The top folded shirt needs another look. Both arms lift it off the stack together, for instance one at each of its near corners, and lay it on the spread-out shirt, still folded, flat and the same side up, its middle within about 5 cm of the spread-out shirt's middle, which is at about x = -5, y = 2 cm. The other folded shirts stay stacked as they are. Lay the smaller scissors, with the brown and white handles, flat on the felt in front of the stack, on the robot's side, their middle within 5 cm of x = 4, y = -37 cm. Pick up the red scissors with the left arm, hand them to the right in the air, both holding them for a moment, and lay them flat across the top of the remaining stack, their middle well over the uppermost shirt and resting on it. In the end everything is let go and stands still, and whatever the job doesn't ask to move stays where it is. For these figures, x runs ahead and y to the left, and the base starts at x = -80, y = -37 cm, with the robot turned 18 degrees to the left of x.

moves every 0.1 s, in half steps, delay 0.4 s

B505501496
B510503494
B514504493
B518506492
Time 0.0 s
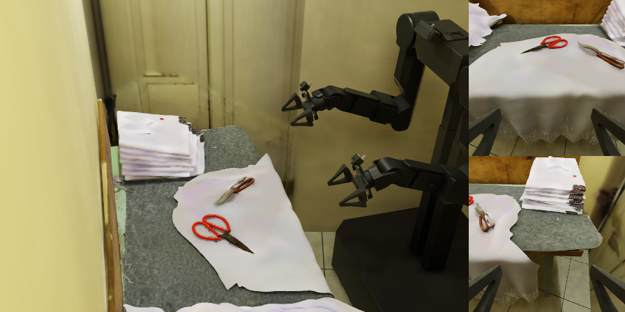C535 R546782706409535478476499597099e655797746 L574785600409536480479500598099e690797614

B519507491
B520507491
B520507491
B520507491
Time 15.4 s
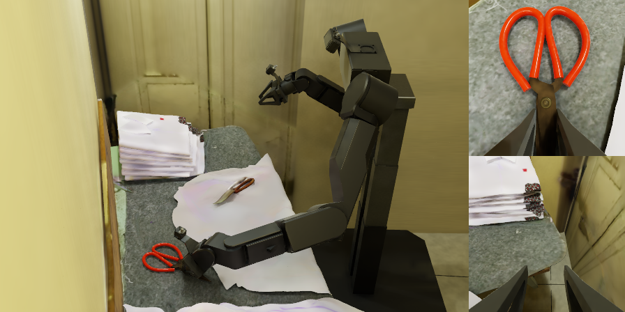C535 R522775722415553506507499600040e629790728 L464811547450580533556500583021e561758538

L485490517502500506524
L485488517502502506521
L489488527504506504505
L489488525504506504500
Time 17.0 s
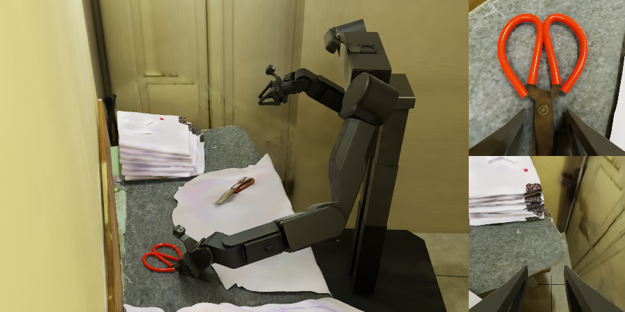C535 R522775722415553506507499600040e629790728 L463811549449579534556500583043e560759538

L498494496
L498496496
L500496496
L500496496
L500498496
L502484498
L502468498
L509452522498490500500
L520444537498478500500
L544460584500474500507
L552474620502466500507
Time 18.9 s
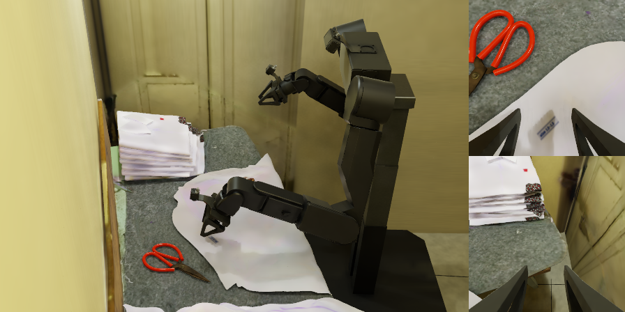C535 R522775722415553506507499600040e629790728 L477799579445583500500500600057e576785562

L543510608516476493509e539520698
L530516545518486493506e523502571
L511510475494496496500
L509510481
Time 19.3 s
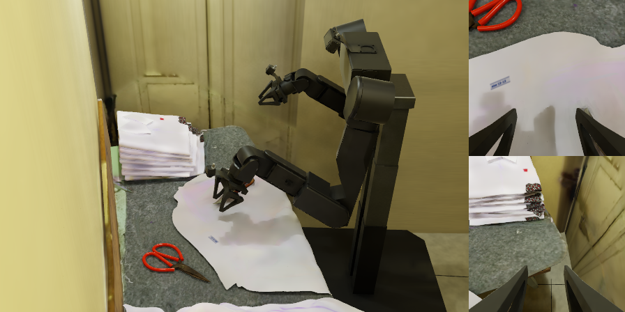C535 R522775722415553506507499600040e629790728 L487795604448583479468503595066e575795591

L509510489
L509510489
L509508489
L510508493
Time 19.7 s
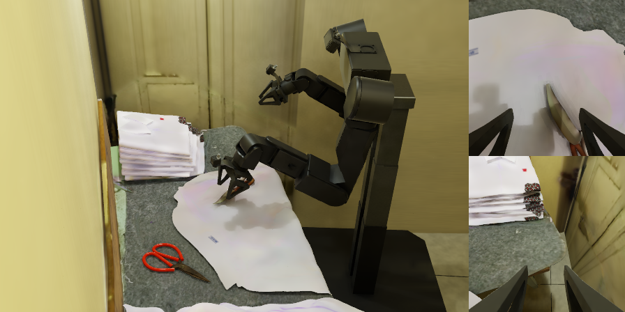C535 R522775722415553507507499600040e630790728 L490796616451585483461496592072e579797614

L506506496
Le501500490
hold
hold
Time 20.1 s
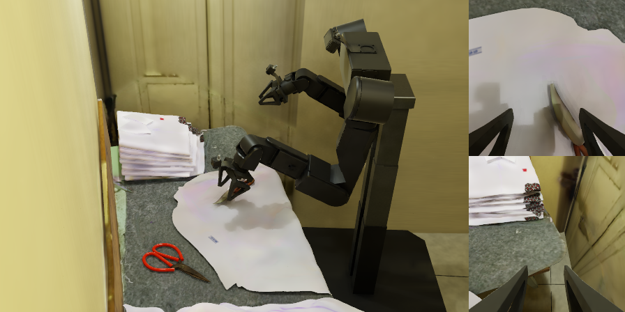C535 R522775722415553507507499600040e630790728 L491797615452586482460497592072e579797614

L500498506500510500500
L502498508500520500500
L507498510498536502500e511504443
L508498508496548502500
L511496509492558502500
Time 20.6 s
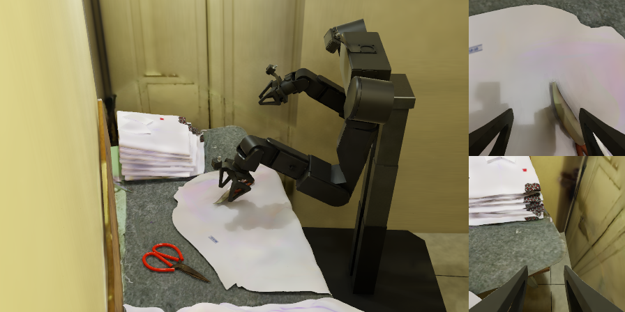C535 R522775722415553507507499600040e630790728 L491797615452586482461498592072e580797613

L511494517494562502500
L511494517494564502500
L511496515494566502500
L509496516492566502500
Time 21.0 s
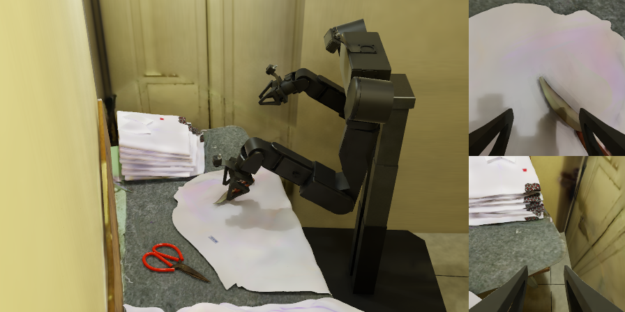C535 R522775722415553507507499600040e630790728 L492797618450586497489497599072e582798603

L507496514492564502500e454454380
L501494518494564502500e438440377
L498500506488566503500
L499502512492566500500
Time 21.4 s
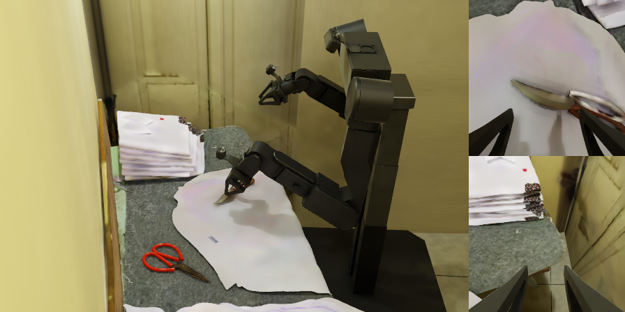C535 R522775722415553507507499600040e630790728 L497797624455586523542498591072e579793581

L499504516494564500500e420426424
L497504512494562500500e410414426
L500508502488564499500
L499506510492562498505
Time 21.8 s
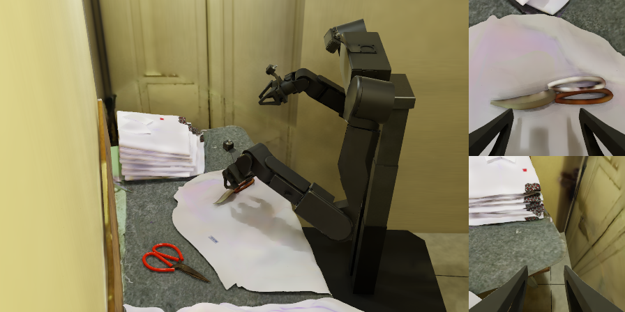C535 R522775722415553507507499600040e630790728 L500795629469586541581501559072e569783562

L499506514494562498505e409426485
L499506512494560498500e403416491
L494506500488562501500
L498506508492562496500
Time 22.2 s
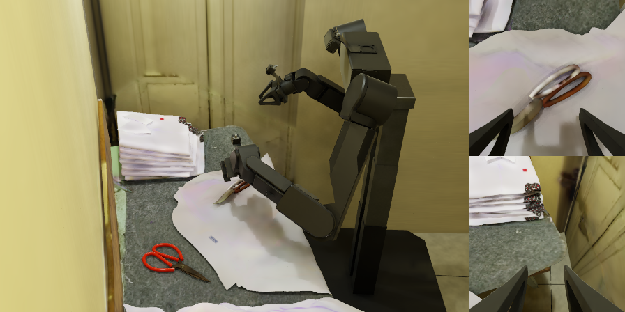C535 R522775722415553507507499600040e630790728 L502795633488586549598503520073e556771553

L497506516494560496500
L497502526496556498500e414442550
L497500524496552498500e423444554
L490500508492538502500
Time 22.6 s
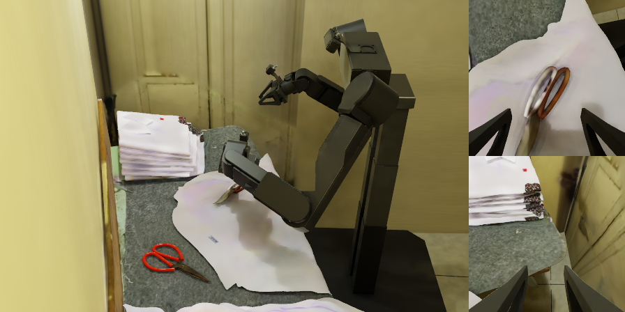C535 R522775722415553507507499600040e630790728 L504795636511588547596503472076e539758554

L493500514498522498500
L496502508498510498500
L492500504
L492496502
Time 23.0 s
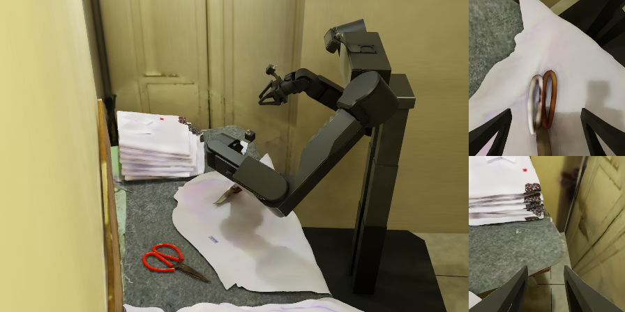C535 R522775722415553507507499600040e629790728 L505795640529589536575502434076e526749562

L492496502
L492496500
L492496502
L494498502
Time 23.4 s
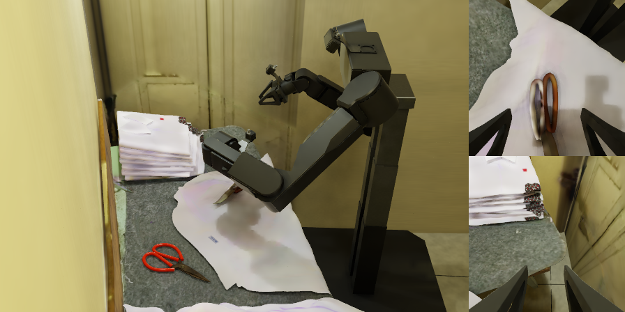C535 R522775722415553507507499600040e630790728 L506796641532588534572501430076e523749565

hold
hold
hold
hold
L500512502
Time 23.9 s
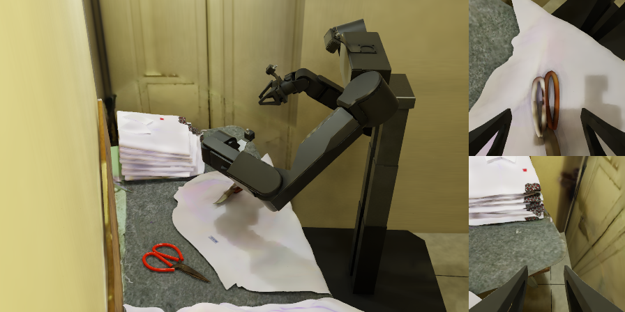C535 R522775722415553507507499600040e630790728 L505795641532589533572501430076e522748566

L500524502500498500500
L500544502502494498500
L504560502504492496500
L510552501504494494500
L508542504
L506524506
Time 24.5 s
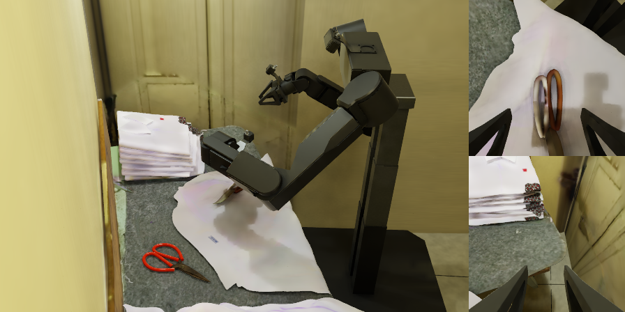C535 R522775722415553507507499600040e630790728 L504798641530590532572501431076e522749567

L508512504
L506508502e500496496
L506506500e500494494
L506506492
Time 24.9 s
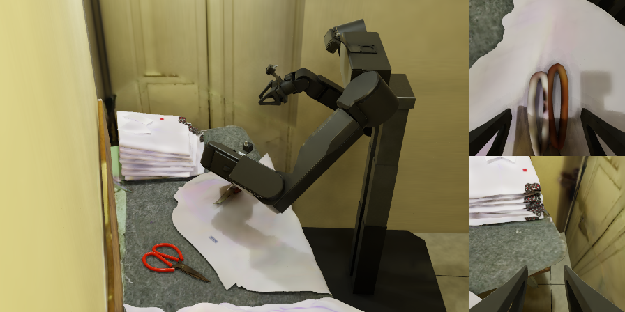C535 R522775722415553507507499600040e630790728 L504808641530589533574500433076e524753567

L500498494
L498498494
L498498494
L500498496
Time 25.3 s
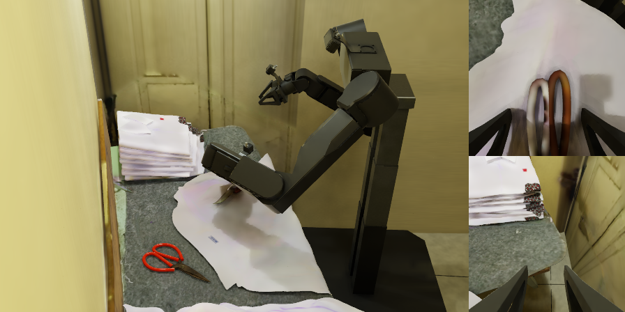C535 R522775722415553507507499600040e630790728 L505809642532588535574500433076e524753568

L500500496
L500500494
L498500496
hold
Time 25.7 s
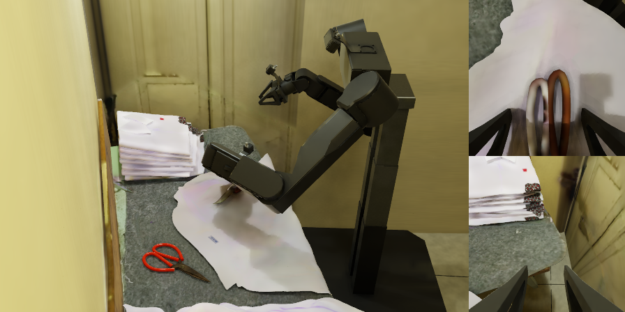C535 R522775722415553507507499600040e630790728 L505809642532588535574500433076e524753568

hold
hold
L500500500500500500460
L500500500500500500460
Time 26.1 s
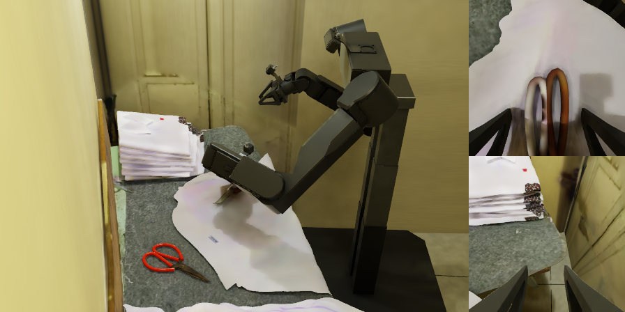C535 R522775722415553507507499600040e630790728 L505809642531588535574500433076e525753567

L500500500500500500460
L500500500500500500460
L500500500500500500460
L500500500500500500460
hold
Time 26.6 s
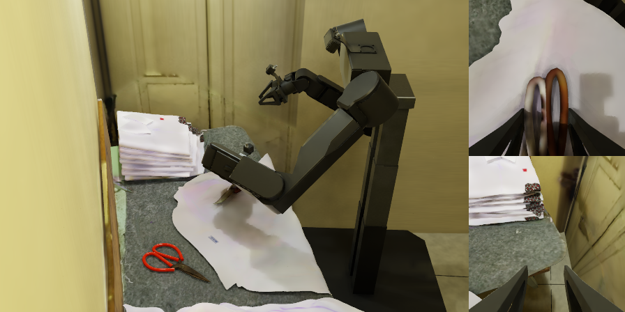C535 R522775722415553507507499600040e630790728 L505809642531588535574500433046e525753567

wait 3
L498488504
L498476506
L493452520500498500490
L492436534498494502490e448404505
L483440565494486504490e443406527
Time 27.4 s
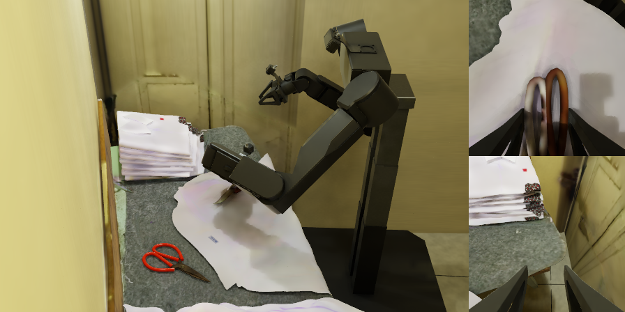C535 R522775722415553507507499600040e630790728 L505809642531588535574500433046e524752567

L480446585494478502490
L482476613498466500490
L491492641500462498490
L493498649502458498490
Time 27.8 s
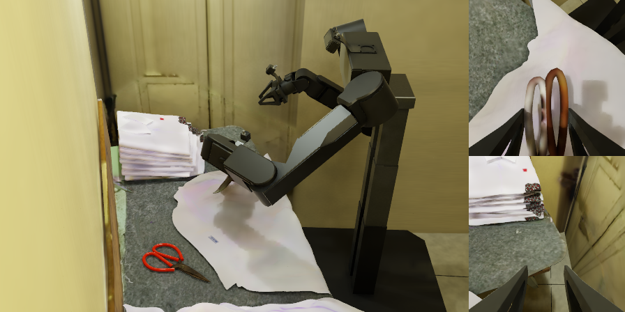C535 R522775722415553507507499600040e629790728 L501796650527588539581501441046e517741570

L489502649502454498490
L493508647502454494490
L491510649504454494490
L489522637504460496490e512550622
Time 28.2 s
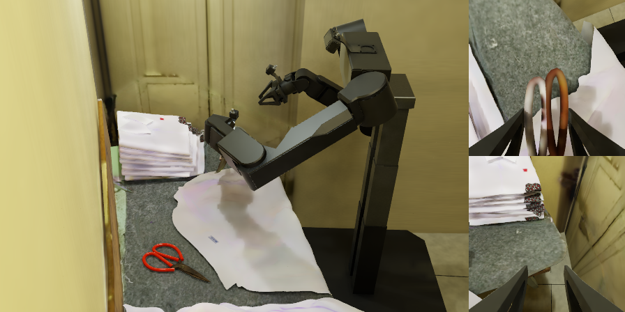C535 R522775722415553506507499600040e629790728 L494792670513589544594502467046e511736579

L490538623502468496490e518546619
L495562592502476492490
L495574570500486494490
L496572538498492496490
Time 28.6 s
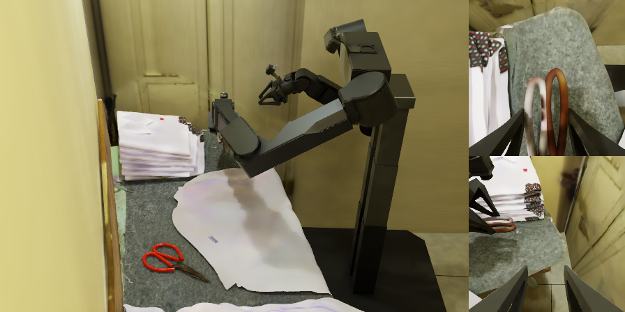C535 R522775722415553506507499600040e629790728 L489792697497589546600503501046e510742599

L503568520496496496490
L510552507
L514538507
L517524511
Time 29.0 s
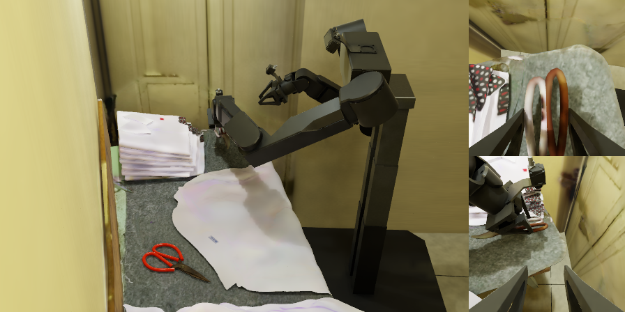C535 R522775722415553506507499600040e629790728 L486801714491587548599502515046e512747617

L521520513
L521514513
L521512513
L519510513500504498527
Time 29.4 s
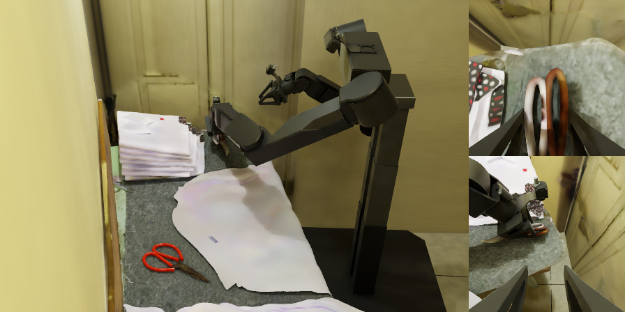C535 R522775722415553507507499600040e630790728 L484808714490588546598502518046e513749620

L519510513500504498527
L519510513500502498525
L516510509500502498507
L510508503
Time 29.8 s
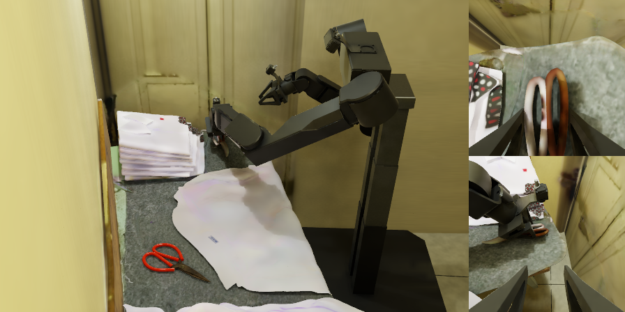C535 R522775722415553507507499600040e630790728 L484809714490588546598501518046e514749621

hold
hold
hold
hold
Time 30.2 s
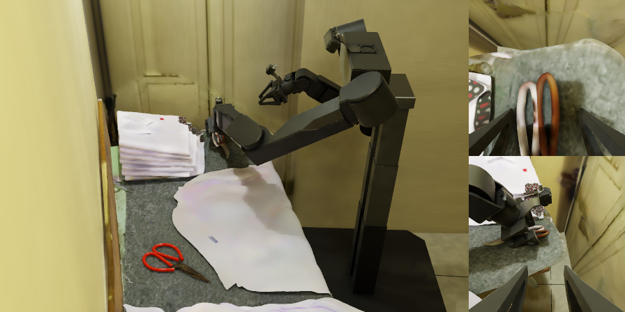C535 R522775722415553507507499600040e630790728 L486810716492588547599501516071e514750622

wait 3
L496490498
L492478498
R492500500500498498500 L484446491502496500500
R484500499 L473418483504492502500
R460496500500492498500 L456384462510482505493
R440498501500490494500 L440378433510470505493
R418500504502486492500 L439388413512464505487
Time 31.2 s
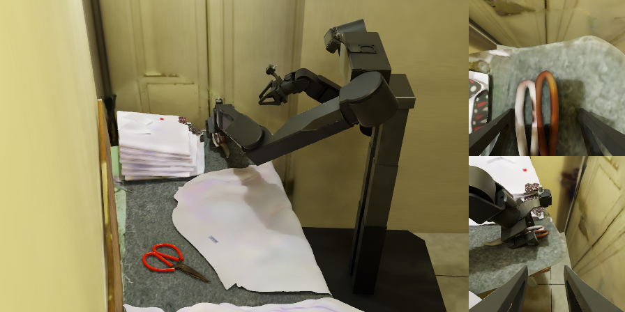C535 R522775722416553506507499600040e629790729 L487810716492589545599500517071e514750621

R410502499499482490500 L443392411513460509492
R400504501503476488500 L448406417513462509489
R394508499503470488500 L450420422513468509494
R382512498505460490500 L454448428508472508494
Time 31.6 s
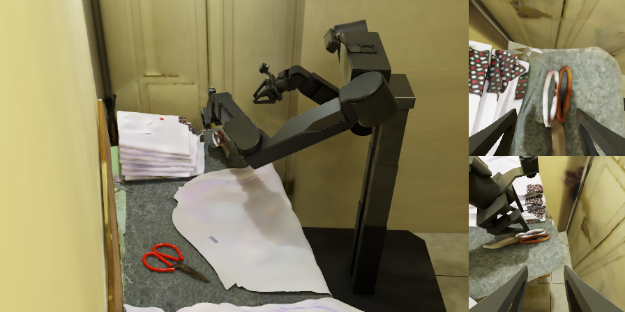C535 R513774722417556500501500600040e616791735 L478792705482587545593501536061e512747610

R378520496507454488500 L456470430506472506500
R372524503509452488500e372422591 L459484436506474504500
R370524501507450488500e368410579 L461492436506474504500
R372528509511452483500 L463498434506474504495e518522463
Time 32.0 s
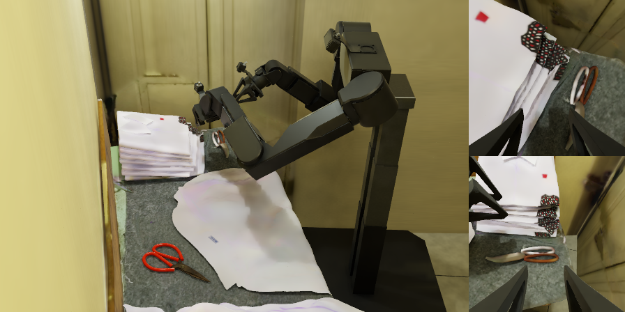C535 R494773719423561481476499597040e593787747 L469779691467584544582502558049e512747598

R370528505507454484500 L463498434506474504495e520522465
R378526504505456486500 L465498440508476502500
R386528508505460484500 L467496442506478502500
R412526506503472484500 L473494451504482502500
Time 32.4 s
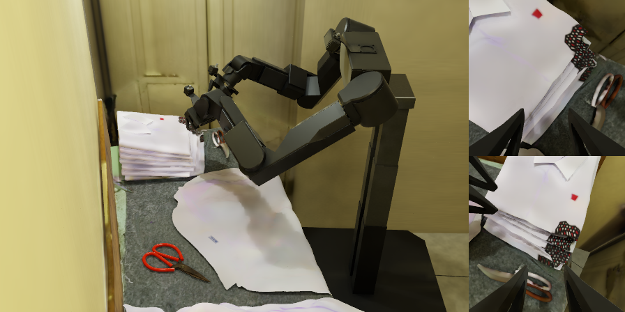C535 R470775716439567458440496580040e568773760 L462778681457581539570503571046e513749592

R432522499499480486500 L480494463504488502500
R464520496499492490500 L489494477502494502500
R490518499500500492500 L491496480
R502516496 L493496480
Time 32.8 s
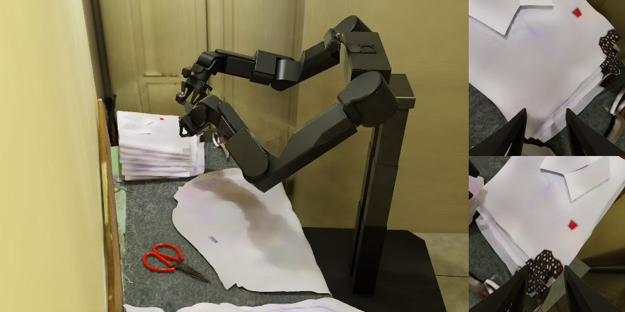C535 R451776717457571445419496558040e546757761 L456778672451580535559501581043e516751588

R500510492 L493496482
R500508492 L495496482
R502506492 L493496482
R500504490 L495496486
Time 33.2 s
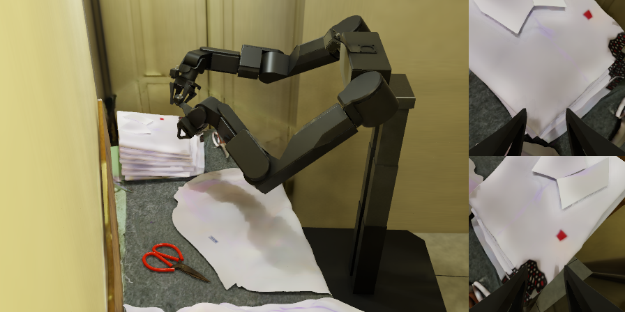C535 R446777717461572443417499556040e537750758 L455778671450579535558501582043e516752587

R500500492 L500496494
R500500496
hold
hold
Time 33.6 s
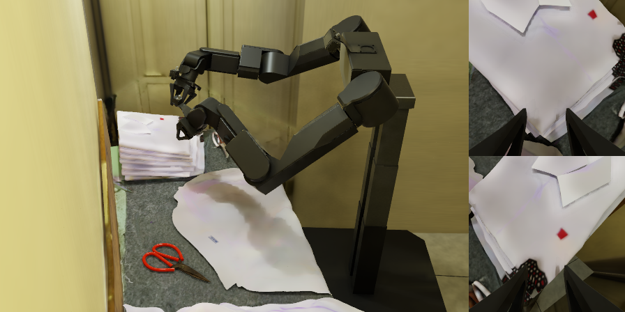C535 R446778716461573443417499556040e537750758 L454778669449579534557501582043e516751586

hold
hold
hold
hold
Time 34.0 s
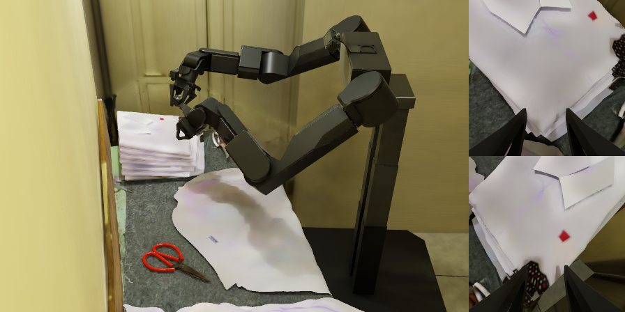C535 R446778716462573443417499555040e537750758 L455777669449579535557501582043e517752585

R502512496 L500512496
R502522494500502500500 L500524494
R505542488500504500500 L501544486500502498500
R511558483500504498500 L501556484
R513552483 L497556480
R505534488 L499550486
R500518494 L500532496
R502514498 L500522496
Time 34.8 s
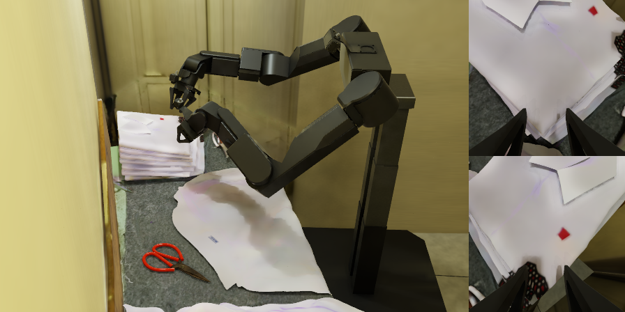C535 R446783715460573444418499558040e537752757 L455781668449578537558500581043e518754585

R502512500 L498514498
R502510498 L500512498
R504508498 L500510498
R504508498 L500510500
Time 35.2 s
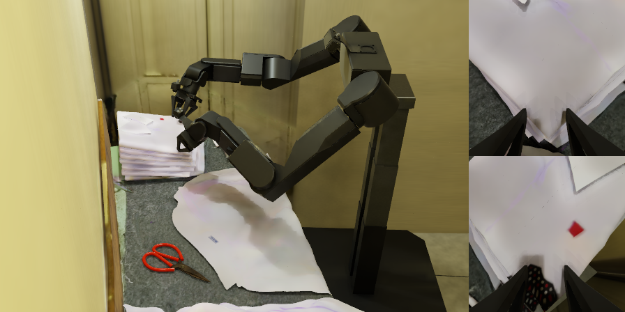C535 R447789713460573444418499558040e539754756 L455788666449578536557500582043e520756583

R504506498 L500510500
R502506498 L500510500
R502506498 L500510500
R502506498 L502508500
R502506498 L502506502
R502506498 L502504502
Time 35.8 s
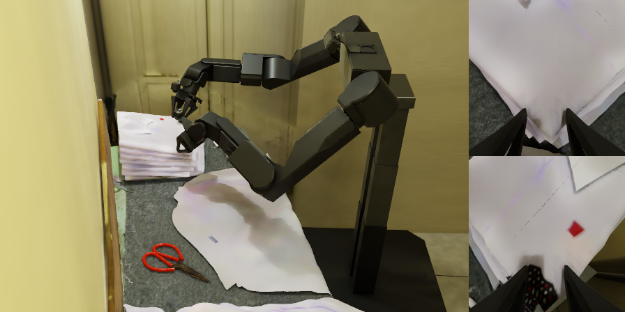C535 R447789714460572444418499558040e539754756 L454788666449578536557500582043e520756583

R502506498
R502504498
R502504500
hold
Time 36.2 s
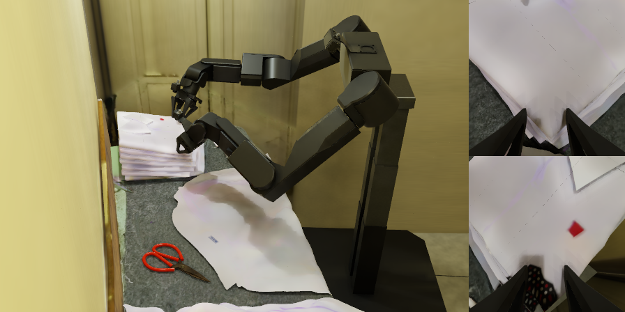C535 R447790713460573444418499558040e539755756 L454789666449579535557500582043e520756583

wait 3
R502502498500502500460 L500500500500502500460
R502502498500500500460 L500500500500502500460
R504498496500498502475 L502496504502502500472
R496494506500502502491 L500496500502500500491
R498494506500502502492 L500496502502500500491
R498494506502502502492 L500496502502500500491
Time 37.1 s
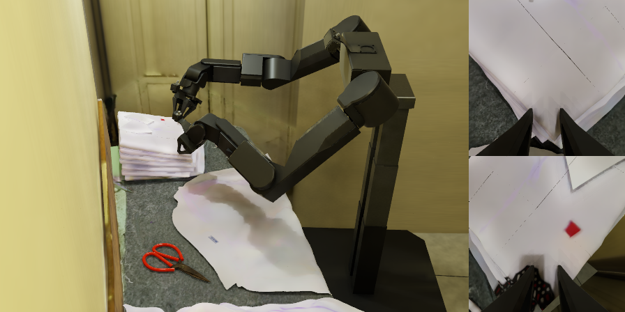C535 R447791712460572444418500557010e539755756 L455790666449579536559501581010e520756583

R498494506 L500496500
R498496504 L500496500
R498496504 L500496502
R498498502
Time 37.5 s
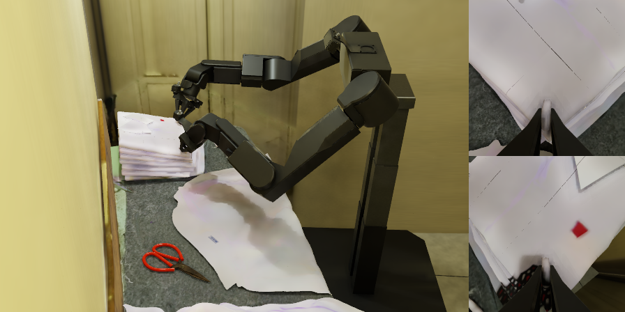C535 R447791712460573444418500558009e539755755 L455790666449579536558501581010e520756583

hold
R498492500 L500492500
R500486502 L500486500
R498468500 L498468500
R496450500 L496450500
R490420500 L490420500
R488398503496500506492 L484392501502500508492
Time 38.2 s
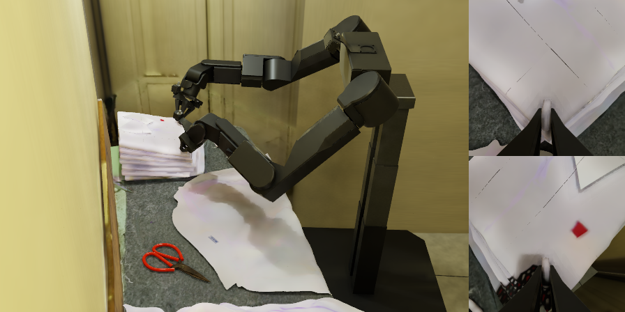C535 R447791712460573445418499558009e539755756 L455790666450579536559500581009e520756583

R480370501496500508492 L478368499502500510492
R480358499498498510492 L480362499502500508492
R480356497499498512492 L478360497502500508492
R484358497498498510492 L482362499502500508492
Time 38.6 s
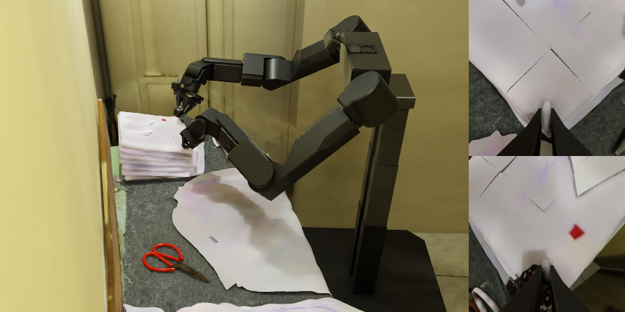C535 R449783713464575445419503558009e538754756 L456782666453581535558499581009e518752583

R490366491498498508492e477430521 L486366493502500508492
R493374488500498508492e479424525 L489370489502500508492
R509402474506496508492 L505394472504500508492
R520420449502496506492 L518416451502498506492e499436442
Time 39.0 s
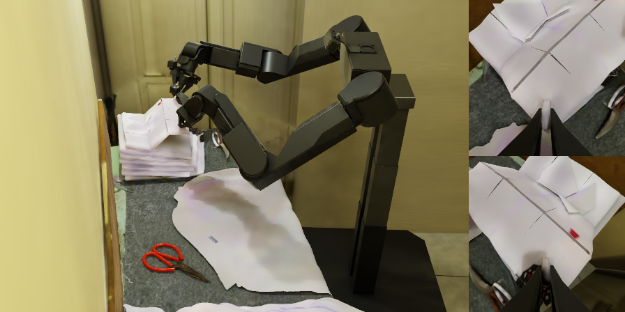C535 R446761712463574444419503558009e535747758 L454760665453581534558499581009e513743583

R538450418500494504492 L534448418e517446409
R547468403e498488504 L539458396495498510492
R558488391502494502492e498488504 L554482387498498502492
R567496394508490500492 L563494395
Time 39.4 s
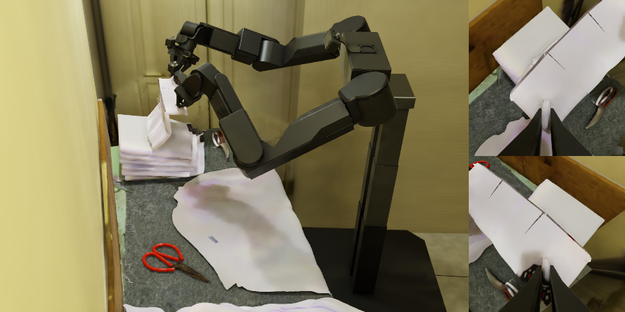C535 R447744710461574445420502559009e532738760 L455744663453580537558497581009e510734580

R564488391502490502492 L563494395502498502492e568476386
R562498387500492502492 L560494387e578460382
R564510383500492500492e479494473 L558502381494496504492
R562510391502494500492e477480479 L560508391
